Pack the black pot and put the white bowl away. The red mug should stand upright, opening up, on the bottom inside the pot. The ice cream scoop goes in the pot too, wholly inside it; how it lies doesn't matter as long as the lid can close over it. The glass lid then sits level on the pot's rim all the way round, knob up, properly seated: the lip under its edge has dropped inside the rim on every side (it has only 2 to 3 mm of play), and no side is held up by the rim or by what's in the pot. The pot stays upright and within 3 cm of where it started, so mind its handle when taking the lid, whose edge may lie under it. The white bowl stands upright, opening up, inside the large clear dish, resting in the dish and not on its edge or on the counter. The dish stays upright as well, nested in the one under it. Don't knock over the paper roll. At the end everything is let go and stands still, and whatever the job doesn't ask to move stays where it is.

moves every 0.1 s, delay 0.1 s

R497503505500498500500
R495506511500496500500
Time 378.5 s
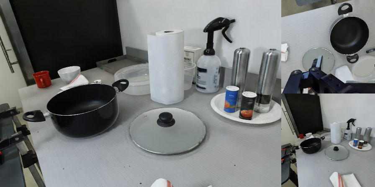C526 R433472357501599515462487592087e315420327

R487514526499491499500
R481521539499487499500
R473529555499482497494
R467534565500478497494
R463538570501476496492
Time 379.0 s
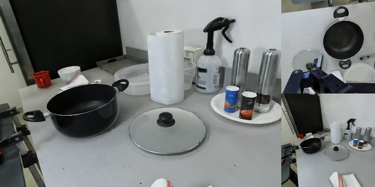C526 R428478368498599512450489586083e315420326

R461539571501475496500
R461539571501475496495
R462539570501475497500
R463539570501475497494
R464539570501475498500
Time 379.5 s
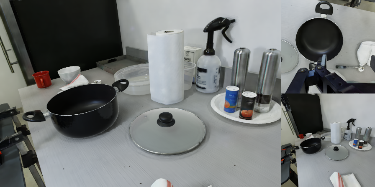C526 R414493396498600509426492567075e316421322

R466540571501475498495
R467541572500475499500
R467541573500475499494
R467541573499475499500
R467541574499475500494
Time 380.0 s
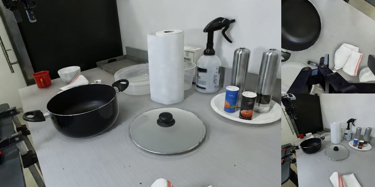C526 R400507422499600508409495540067e327416326

R467540575499474500500
R468539577499474500495
R468539579499475500500
R468539580499475501495
R469540581498475501500
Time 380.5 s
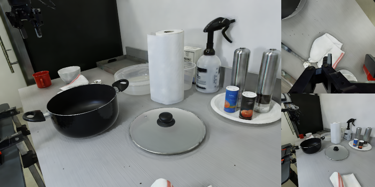C526 R387523447499600505401498510059e340411344

R470540581498474500494
R471541582498474499500
R471542582498474499494
R470542583499474499500
R470542583499474499494
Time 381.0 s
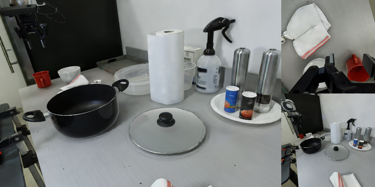C526 R374537474499600502402499478051e353414371

R469542584499475499500
R472544577499477500495
R475545571499479500500
R482547558499486500500
R487547547499491500500
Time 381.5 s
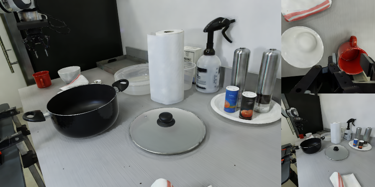C526 R362553499500600500412500452044e361426396

R493538535499495500500
R497529526
R501516519
R503505513
R503499510
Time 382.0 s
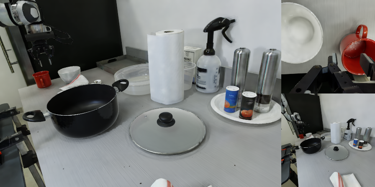C526 R358566508498600498415497447044e363438408

R503496507
R503497505
R503497504
R503498503
R502499502
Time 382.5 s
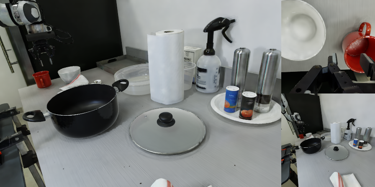C526 R358566510499600499415499447044e363439409

hold
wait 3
R496504501
R492508502
R488521504
R486532506
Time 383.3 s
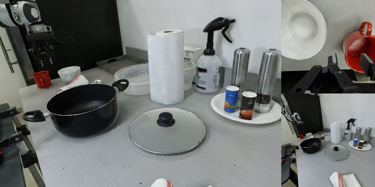C526 R358567510500600499416499446044e362440410

R490537506
R494539506
R498534506
R500528506
R500521506
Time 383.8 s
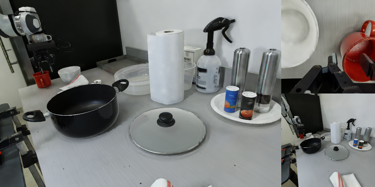C526 R355579510500600498416499445044e362446415

R500517506
R499510505
R499506505
R499502504502502500460
R499500504502502500460
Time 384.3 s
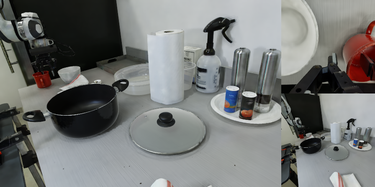C526 R355585510500600498416498446043e362449417

R499500503502502500460
R499500503502501500468
R499501502502501500477
R499501500501501500487
R500501499500501500495
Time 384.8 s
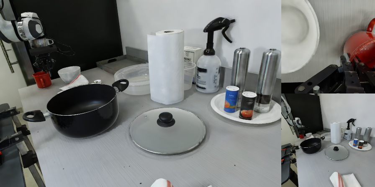C526 R355584512500600499415499447005e362449417

R500501499500500500495
R500501499500500500495
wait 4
R500493499
R500484499
R500464499
R500444498
R499440496
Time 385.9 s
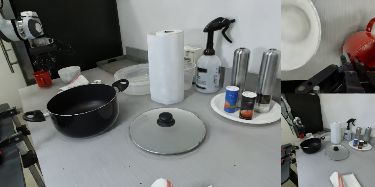C526 R355582513500600501415501447005e362448416

R498442491
R496458488497500502495
R496473486497500502495
R496485486496500503495
R496490487496501503495
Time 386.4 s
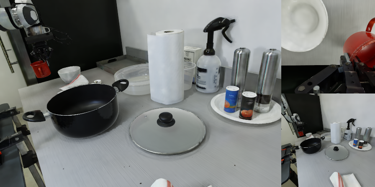C526 R356568514503600503416504446005e360441412

R497490489497501503495
R497488491497501503495
R498488493497500502495
R498490495
R499494497
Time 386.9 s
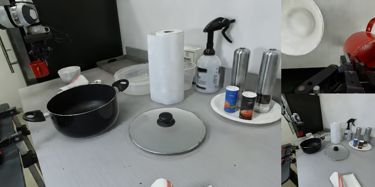C526 R355567512501600500415501448005e361440411

R499498499
hold
R500503500
R501502501
R500502502
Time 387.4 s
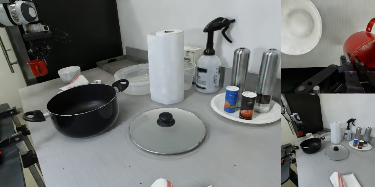C526 R355565511500600499415500447005e361439410

R500501502
R500501502
R500501502
R500501502
R500501502
R503496499
R506491495
R514476484
R521461472
R532451454500499501495
R541446438
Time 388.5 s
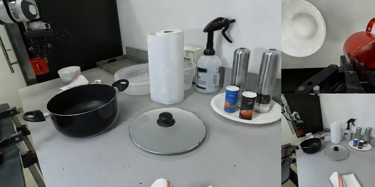C526 R359561509499600500415499447005e362435406

R548454425
R551465417
R551477413
R550485413500498499495
R550489416
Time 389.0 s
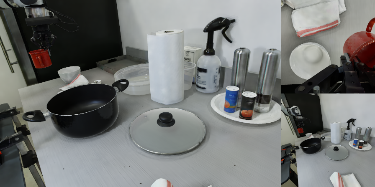C526 R378548485498600498416497446005e363421386

R551490419502498499495
R552489421503499498495
R553488423503499498495
R552488425503499498495
R552488426503499498495
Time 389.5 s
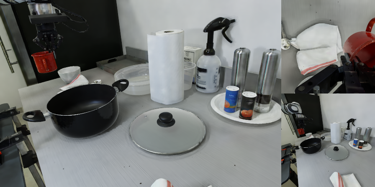C526 R398546455497600496417495445005e359414369

R552488427503499498495
R552489428503499498495
R552489429503499498495
R552489429503499498495
R551495432502499498495
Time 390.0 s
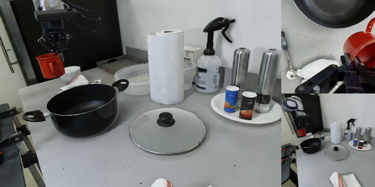C526 R419544427497600497417495444005e355411358

R550501433502498498495
R542520446501498498495
R535537458500498497495
R523555475500498497495
R515568488499498498495
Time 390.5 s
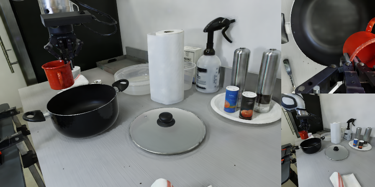C526 R434548404496600500417497444005e358411354

R510573497
R508574501
R508562502
R509550503
R510537505
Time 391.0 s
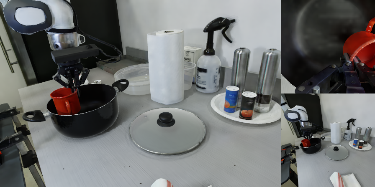C526 R435572401496600498418496443005e375417365

R511529507
R511523507
R510521507
R509514506
R509509505
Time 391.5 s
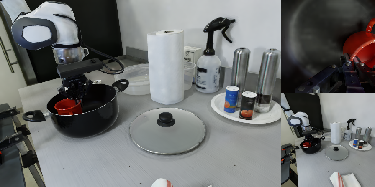C526 R435582401496600498418496443005e383423371

R508504505
R508502505
R507501506
R507501506
R506501504
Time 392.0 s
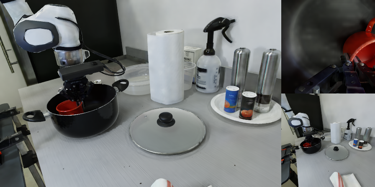C526 R436584401497600498418496443005e385424372

R504502502
R502501501
hold
hold
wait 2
R500501500500500500531
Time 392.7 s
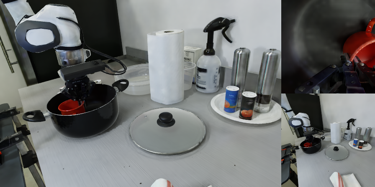C526 R437584402498600499418497443005e386424372

R500501500500500500531
R500501500500500500529
R499501500500500500520
R499499499500500500511
hold
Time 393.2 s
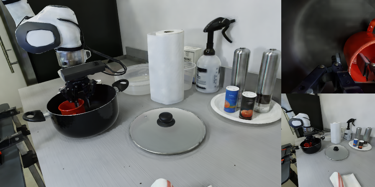C526 R437584402498600499418498442034e386424372

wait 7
R499491500
R499485500
R499465499
R496448498
R494429498
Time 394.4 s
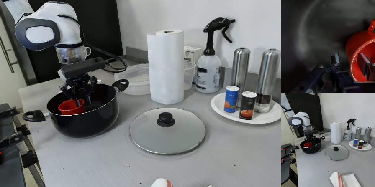C526 R439580403499600500418499443036e383422370

R491416499
R482423509499503500500
R473436520500506499500
R459462540500511498500
R449482555501514497500
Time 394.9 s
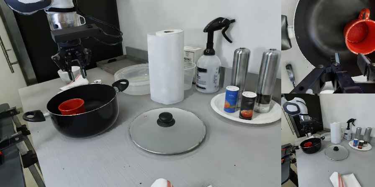C526 R437555408499600502417501445036e365413360

R444497565501517498500
R445503570502518497500
R449505571503519496500
R452506572503519496500
R453508573503519496504
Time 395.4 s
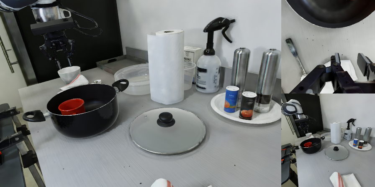C526 R416551434503600506408505462036e358412361

R455508576503519496500
R456509579503519496505
R456509581504520496500
R456510583504520497500
R456511584504520497500
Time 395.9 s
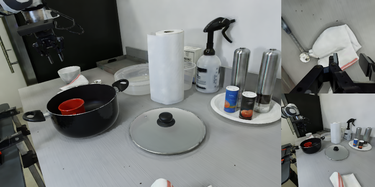C526 R397551460510599509402512484041e358414370

R456512584504519497500
R456513583503519496500
R457513581502520496500
R459513581501520495500
R465519578501519495500
